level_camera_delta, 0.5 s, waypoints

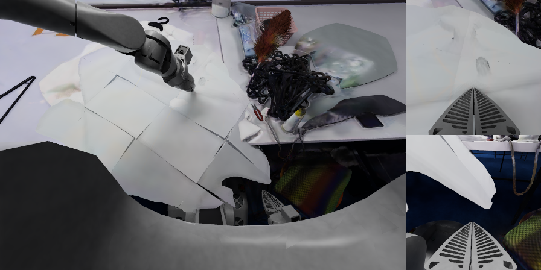R 278 790 145, -18 56 81, 97 0 22, 0. L -55 532 547, 21 85 49, 91 1 -41, 0. Base. Head 0 60. Camera 653, 0 86 50, 100 1 0

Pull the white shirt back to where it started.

R498508509 L500500500 B500500500
